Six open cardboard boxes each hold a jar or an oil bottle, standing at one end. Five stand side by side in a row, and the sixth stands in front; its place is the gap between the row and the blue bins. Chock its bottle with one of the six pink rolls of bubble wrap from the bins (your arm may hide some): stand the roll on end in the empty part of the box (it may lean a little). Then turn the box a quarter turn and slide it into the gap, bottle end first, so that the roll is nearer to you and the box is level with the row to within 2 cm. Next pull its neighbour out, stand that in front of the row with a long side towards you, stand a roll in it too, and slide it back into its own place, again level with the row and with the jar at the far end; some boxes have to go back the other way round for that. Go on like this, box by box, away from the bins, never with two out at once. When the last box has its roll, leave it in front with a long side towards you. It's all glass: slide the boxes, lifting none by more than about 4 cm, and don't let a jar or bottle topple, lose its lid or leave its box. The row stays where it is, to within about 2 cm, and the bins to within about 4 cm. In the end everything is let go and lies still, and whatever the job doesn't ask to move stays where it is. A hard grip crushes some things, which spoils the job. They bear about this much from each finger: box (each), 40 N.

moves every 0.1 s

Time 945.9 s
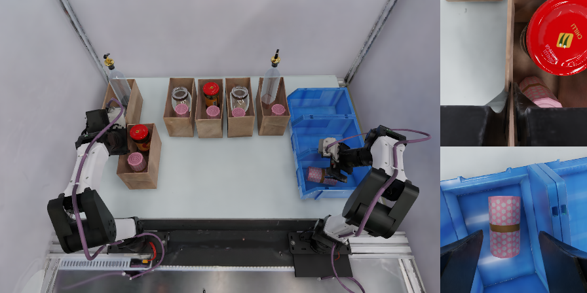C559 R588711352441576526521483596072 L409707372499582558600501501003

L503493507504502499498
L503495504502502498498
L503495502
L502496502
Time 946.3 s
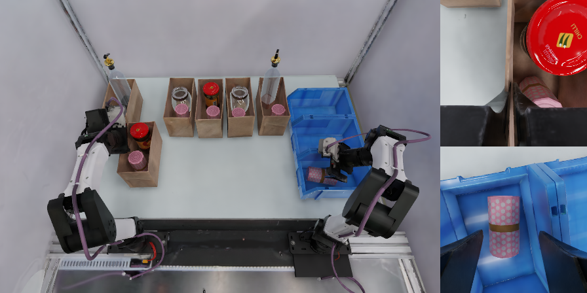C559 R588711352441576526520483596072 L410707373500580559600499500003

L501496501
L500496501
L499496501
L499497501
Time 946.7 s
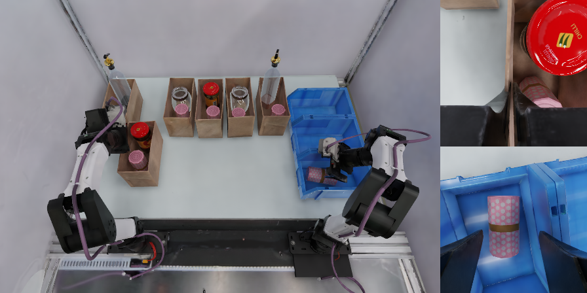C559 R588711352441576526520483596072 L410706373501580560600499500003

L499498500
hold
L500501498
L500501498
L500501498
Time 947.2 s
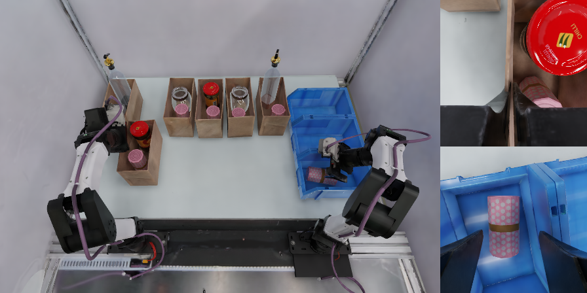C559 R588711352441576526520483596072 L410705374501580561600499500003

L500501498
hold
hold
hold
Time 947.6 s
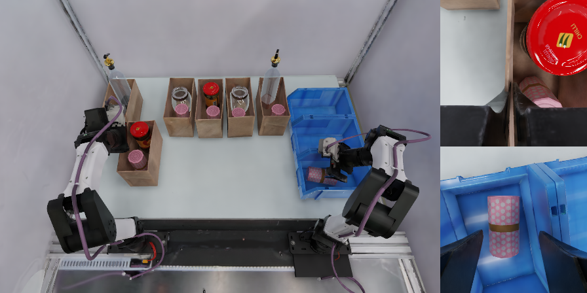C559 R588711352441576526520483596072 L410706373501580560600499500003

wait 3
L500499504
L500498507501499501498
L500497515
L501497521502499501498
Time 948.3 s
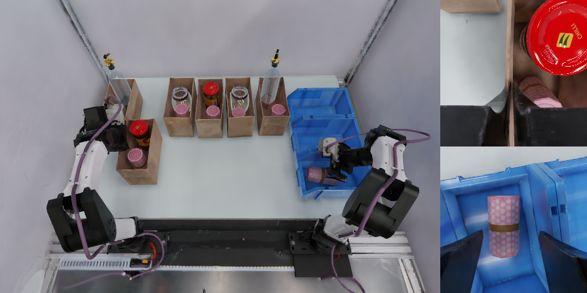C559 R588711352441576526520483596072 L409704375501580561600499500003

L502498533
L504497541502498501498
L504495553503497501498
L502493560503496501498
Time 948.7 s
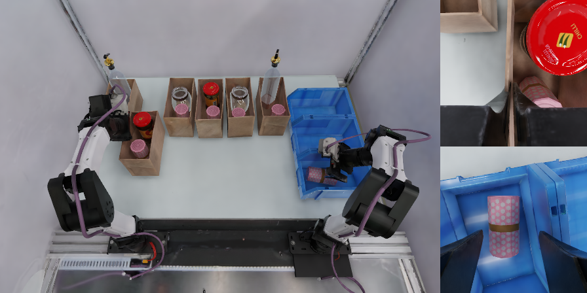C559 R588711352441576526520483596072 L411704386503581559600498498003

L500493567503496502498
L499493571503496502498
L500496571501496502498
L501499567499496501498
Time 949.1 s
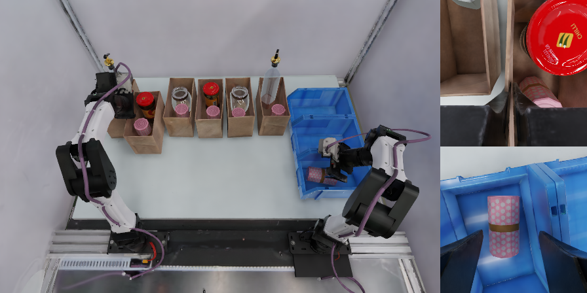C559 R588711352441576526520483596072 L411702409502579562600499497003

L502504559497496501498
L502508551496496501498
L503513538495496501498
L503516529495497501498
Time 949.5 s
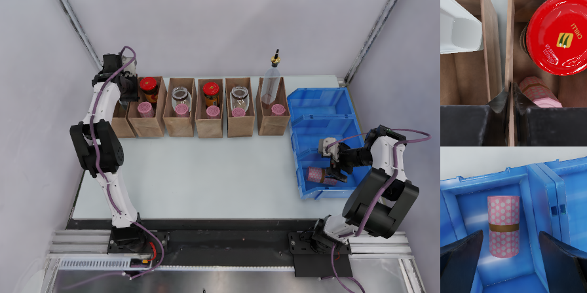C559 R588711352441576526520483596072 L411703428503579561600499498003

L502518516495497501498
L502518508496497501498
L502514502497497501498
L502511500498497502498
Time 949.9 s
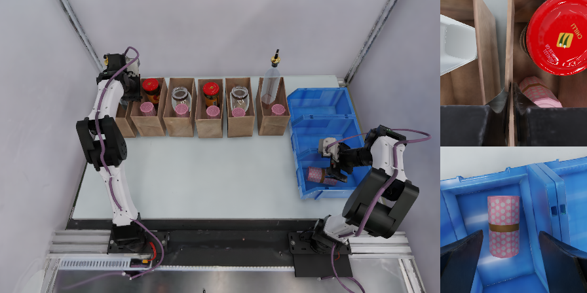C559 R588711352441576526520483596072 L411709431503581558600498497003

L502507500499497502498
L502506500500497502498
L502505500500497502498
L502505500500497502498
L502505500500497502498
L502505500500497502498
L502505500500497501514
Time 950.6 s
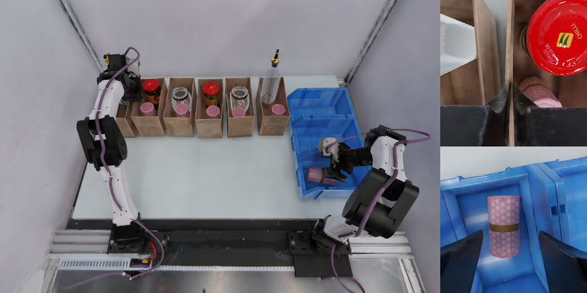C559 R588711352441576526520483596072 L411709432502581558600499498003

L502505500500497501509
L501496499501498501507
L499494489498499502500
L497481483498499502500
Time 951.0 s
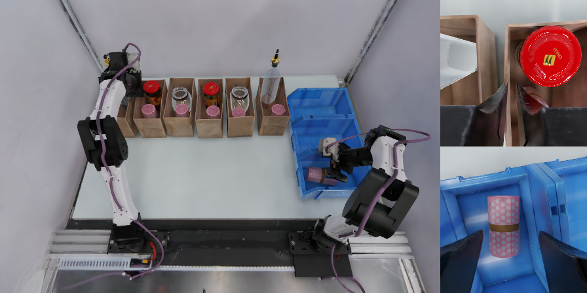C559 R588711352441576526520483596072 L413704436502576566600498500011

L496469482501499503500
L495455488506499503500
L495448494511500504500
L491460502518501504500
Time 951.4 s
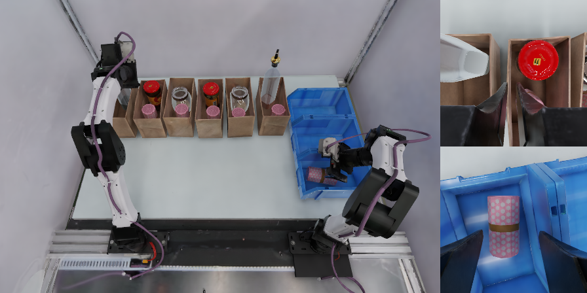C559 R588711352441576526520483596072 L413687437500565576600500500011

L486475507523501504500
L481506503522502503500
L478528501520502502500
L476550494510501501500
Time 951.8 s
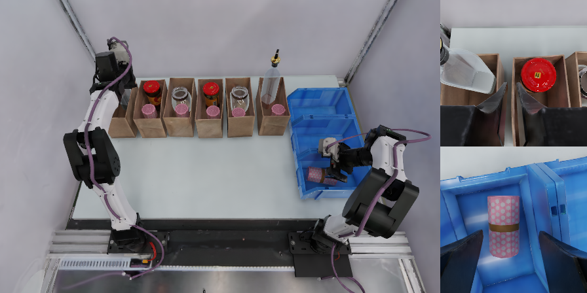C559 R588711352441576526520483596072 L410685437501545589600500499011

L478561488502500501500
L486544490
L492527492498502501500
L495514495497502502500
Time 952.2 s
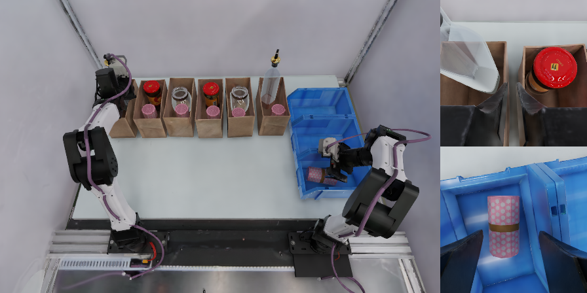C559 R588711352441576526520483596072 L407694436501540592600499500011

L495515493495501502500
L494521491493501502500
L494522490492501501500
L495522490492501501500
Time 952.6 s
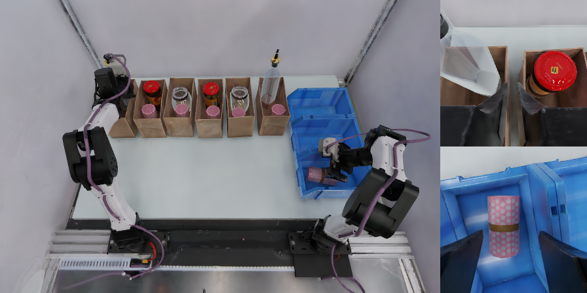C559 R588711352441576526520483596072 L406693436501539592600500499011

L497521491492500501500
L500518492493500500500
L502514494495500500500
L501509497497500500500
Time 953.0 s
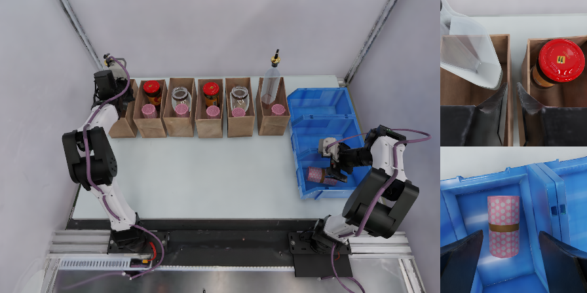C559 R588711352441576526520483596072 L405697434501544590600501499011

L501505499
hold
hold
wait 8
R502501499497500500495 L496502501500500500509
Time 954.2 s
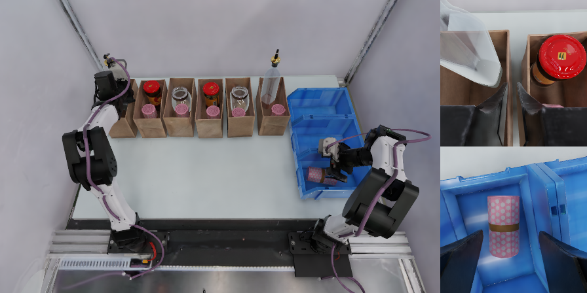C559 R588711352441576526520483596072 L405698434501545589600501499012

R504501498495499500495 L494505501499500500509
R507510500495500500495 L495514505497500499507
R510518501495500499500 L496523509495500499500
R508531501496500499500 L497530511494500499500
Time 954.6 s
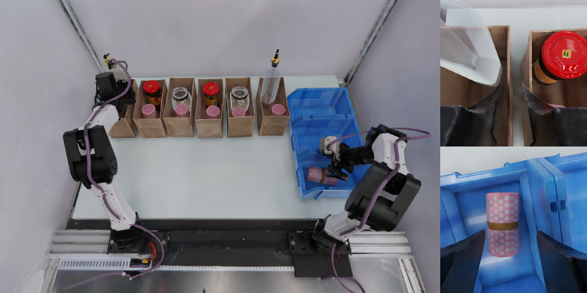C559 R590713353440577524521487597067 L405703434501547588600500499020

R507541503499500498500 L497529512494500499500
R503546500499499498500 L498516508496500499496
R500546497 L500507506
R500537496499499499500 L501505503498500499493
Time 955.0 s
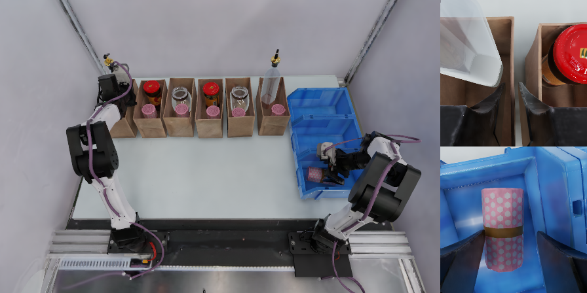C559 R590725353440577522521489597067 L404708436501550586600500499016

R499530495498499499500 L501502502
R498520495 L500502502499500499494
R498514494498499499500 L500501502
R497510494 L500501502499500499494
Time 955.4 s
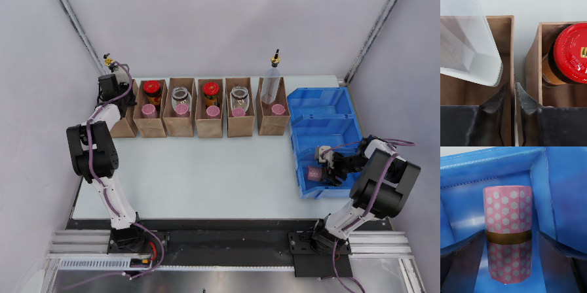C559 R590729353440577521521490597066 L404709436501551586600500499008

R497508494 L501501502
R497508494498500500478 L501496501500501500493
R497508494498500500478 L500493500
R497508493498500500484 L499488493
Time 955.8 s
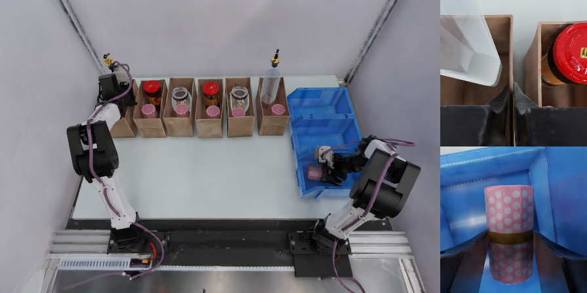C559 R590729353440577522521489597056 L404709436501551586600499499003

R496507492497500500489 L499483486502501500500
R496505491497500501489 L499479470
R496503490496500501489 L499476455503501501498
R495493489495500502490 L497476437503501501498
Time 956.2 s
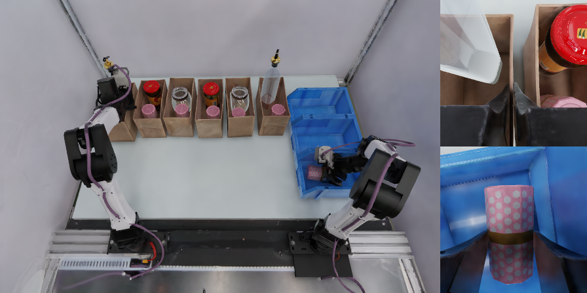C559 R590729353440577522521489597056 L404709428502553585600499499003

R493482487494499502490 L495476431504500501498
R493463485494500503490 L494478429505500501498
R494444487495500502490 L494479429506500501498
R495426493498500502490 L495481431507500501498
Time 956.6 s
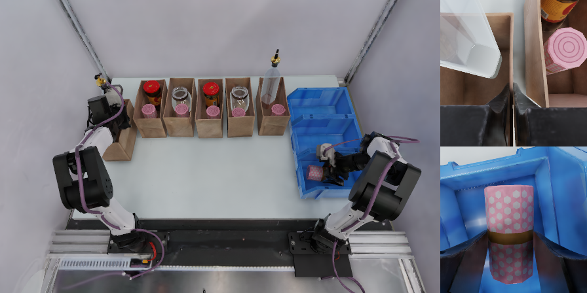C559 R590721351439577519521493598056 L403708405501556583600498500003

R492420494 L497482432507501501498
R480427491498499506490 L496483436506497502498
R468435490498498510490 L495485439506494502498
R447447492500496516490 L493486449506486503498
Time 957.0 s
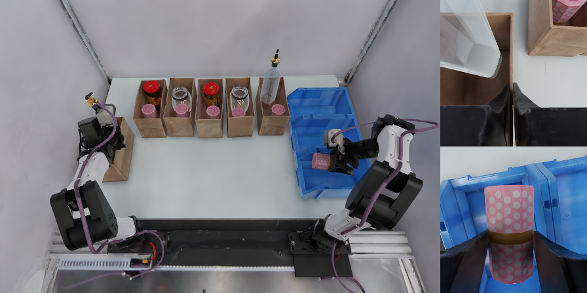C559 R588703352438576519519491598056 L402708383498557582600496505003

R430453498502495521490 L489487457506478504498
R415458502503494526490 L487484473507467505498
R409460505504493528490 L484481484507459506498
R405462506505493530490 L484476495508454506498
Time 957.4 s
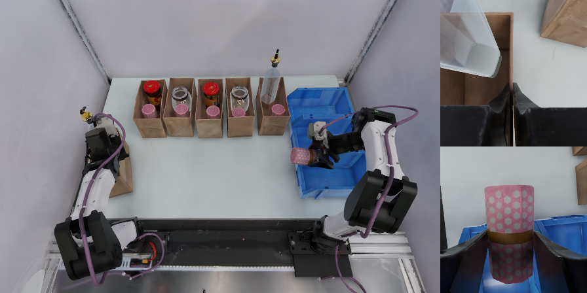C559 R565694353424563513510492599056 L403708373477559577596499529003

R404465508505493531490 L481470501510451506498
R404463509506492532490 L475467501511448506498
R404458513508491532490 L470465501510446507498
R403452512509490534490 L468466496510446509498
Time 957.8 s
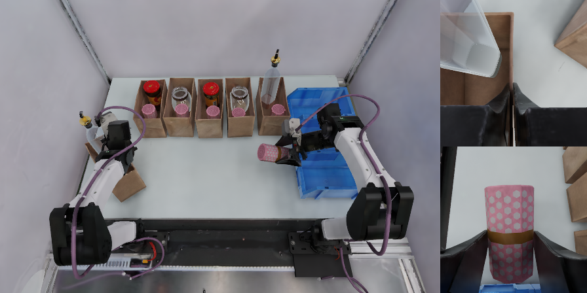C559 R537689354410544505501491600056 L403708373450561561578502562003

R403446510510488535490 L469466492510446510498
R404442503510487536490 L470467486510447510498
R400438497511485537490 L471468481509447511498
R394438489510482538490 L472472477508449512498
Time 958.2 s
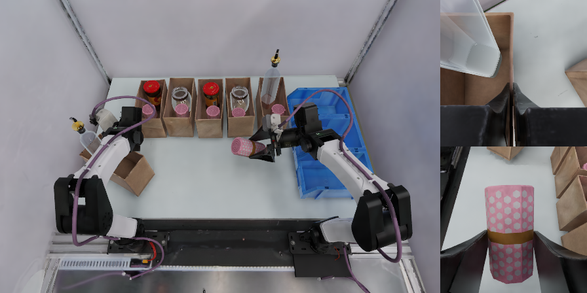C559 R517683356403524501497487599056 L400705374429561534544501590003

R386438481509479541490 L473476474505452513498
R379443479507477541490 L475484474503459514498
R373447476505476542490 L476490475501466515498
R373454475503477540490 L477493479500476516498
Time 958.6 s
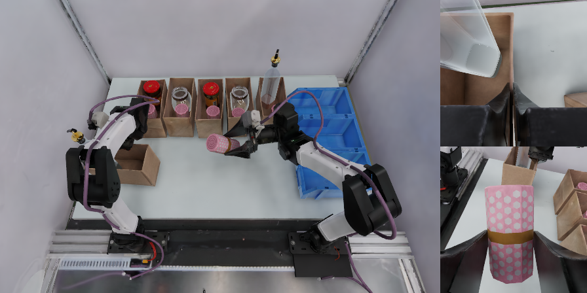C559 R496679356401507488487486598056 L398707373422562507507497600003

R376458475502479538490 L478494483499484516498
R392463478501482533490 L482495483496491514498
R411465482502487529490 L484498482494496512498
R445464486503493523490 L486498483493498510498
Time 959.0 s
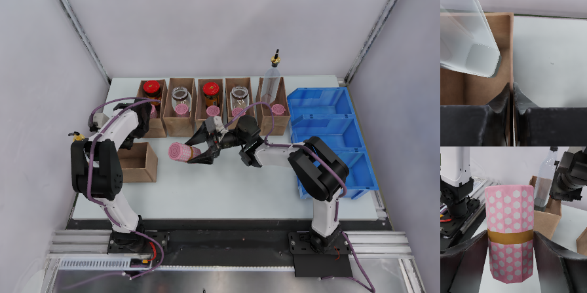C559 R466683350405490470471489595056 L397708373418557502498494600003

R480461494504499518490 L487497483493499509498
R498454503506503515490 L487497483493499509498
R501457507507504514490 L487497483493499509498
R500463507506504511490 L487497483493499509498
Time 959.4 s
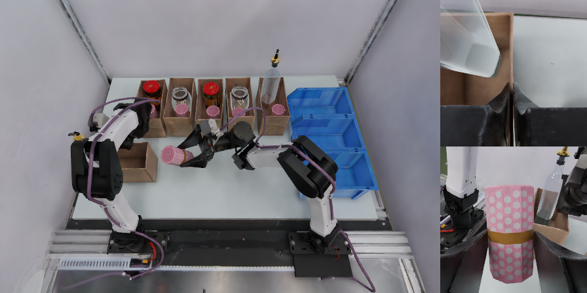C559 R463681347407483467469487594056 L397708373418557502498494600003

R500467507505504510490 L487497483493499509498
R500471507505504508490 L487497483493499509498
R501479504504503506490 L489497484493499508498
R501487502502502503490 L492497487494499506498
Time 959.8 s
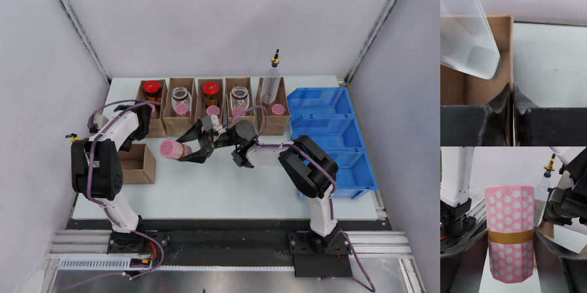C559 R463675349407478470473482595056 L394708371415553499496495600003

R501491499 L495497491495500503498
R501494499 L498496496496501502498
R501498499 L500494501498502502498
L501493504
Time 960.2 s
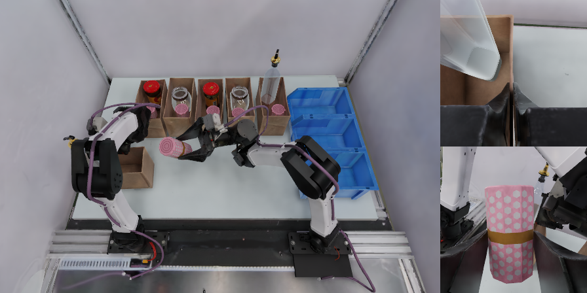C559 R463672349407477470474480595056 L393709368415552496495500600003

R499503500 L501493504
R499503500 L500494505
R499503500 L500494506
R499503500 L500494506
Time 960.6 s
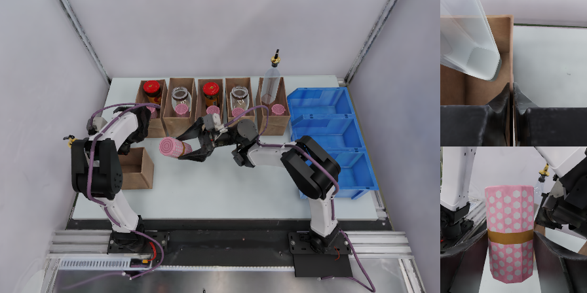C559 R463672349407477470474480595056 L393708368415552495495501600003

R499503500 L500494506
R500503500 L499494505
R500503500 L500496504
R500503500 L499497502
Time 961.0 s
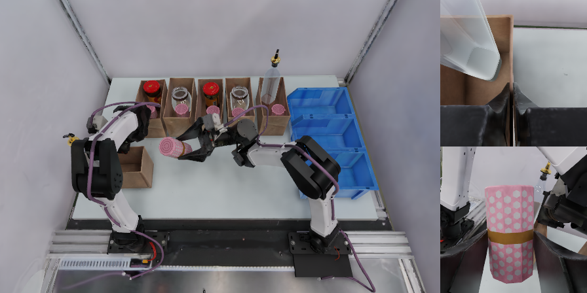C559 R463672349407477470474481595056 L393707369414551496496501600003

R500502499 L500498502
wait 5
L500502502
L500504502502500499498
L500508502
L500512502
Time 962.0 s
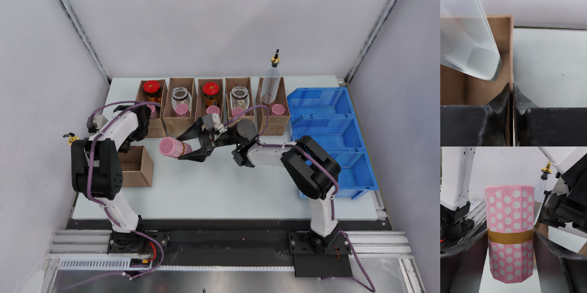C559 R463673349407477470474481595056 L393707370414551498497499600003

L500513499
L500514496499499499498
L499514493497499499498
L499512492497499499498
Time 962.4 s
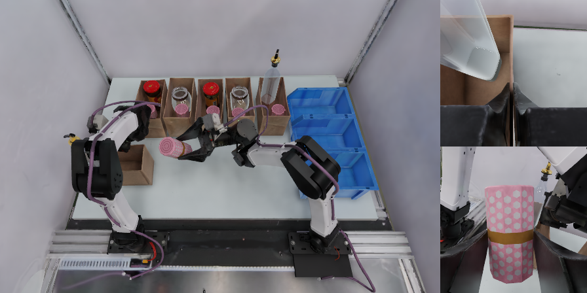C559 R463673349407477470474481595056 L393708371414551499497497600003

L499512492497499499498
L499512493497499499498
L499512492496499499525
L499511490496499499525
L503503489495499498521
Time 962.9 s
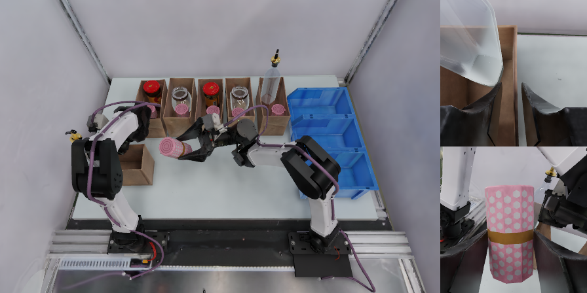C559 R463673349407478470474481595056 L391706370411546499498499600026

L510498488495498494500
L517482490497498492500
L522468493499498491500
L526459496501500491500
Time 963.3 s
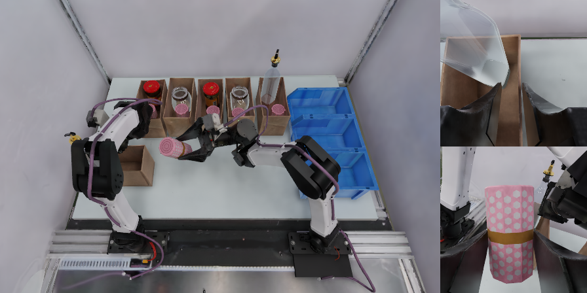C559 R463673349407478470474481595056 L393699369410544498500504600027

L528458497502501490500
L531465495502507488500
L533471493503512485500
L543472485502522479513
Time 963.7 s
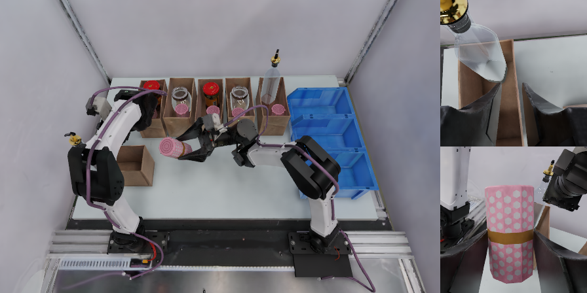C559 R463673349407478470474481595056 L400684369411545508511504599028

L553469482502530474513
L569465476502540468523
L581464473501548464515
L590462473500554462525
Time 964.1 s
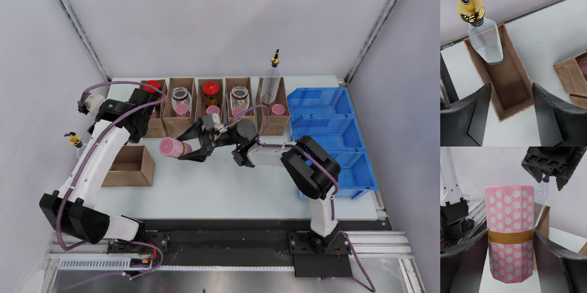C559 R463673349407478470474481595056 L414667359428557540545495589055

L596458476500557460516
L599462476499558462522
L601468474498560464513
L594482475497555468514
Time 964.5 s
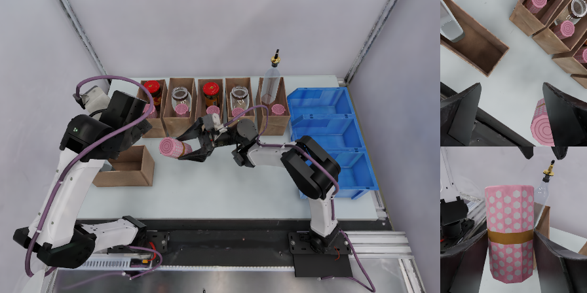C559 R463673349407478470474481595056 L434653351471568568579477557080

L586488477497550471507
L570496484498538475505
L559500490498529478500
L547502496498520482500
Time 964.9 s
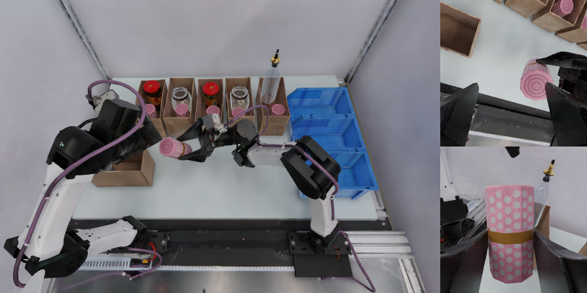C559 R463673349407478470474481595056 L444653345497572570589470534086

L541500500498515484500
L538497503499512484500
L536496504500511484500
L536496504500511484500
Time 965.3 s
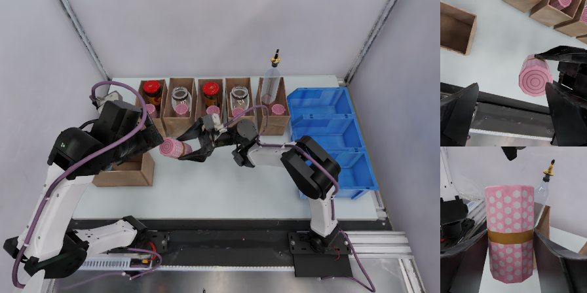C559 R463673349407478470474481595056 L446654345500572569590469532086

L535496504500510484500
L532495503500510485500
L528494501500509487500
L523496500499507489500
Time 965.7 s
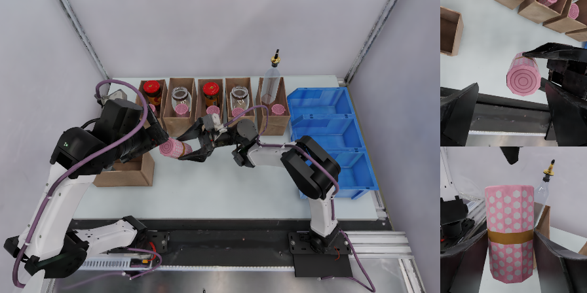C559 R463673349407478470474481595056 L450653346508571570589463527086

L518497498498506492500
L513499497498504494500
L509501497498503496500
L505501498498502498500
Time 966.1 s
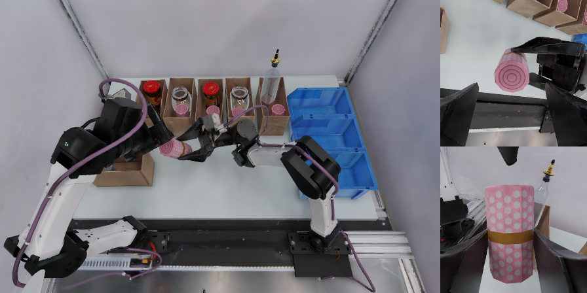C559 R463673349407478470474481595056 L454653346515571569588458524086

L502501498
hold
L498501499
L497500499
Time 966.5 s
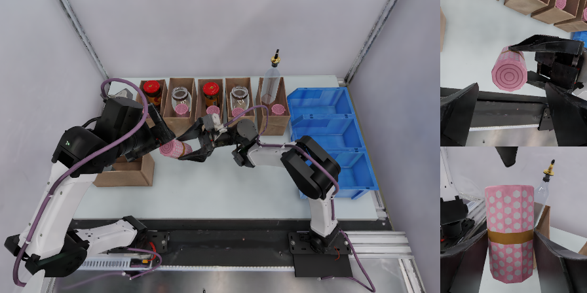C559 R463673349407478470474481595056 L455653346517571568587457523086

L497500499
L497500499
L497500499
L497500499
L498500499
L498500499
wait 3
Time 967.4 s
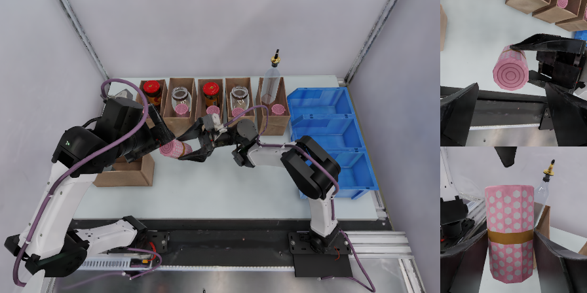C559 R463673349407478470474481595056 L454653345516572567588458524086

hold
L502500504502499499500
L504502508504498499500
L509511512504498499500
L513521516504498499500
L516529517503499499500
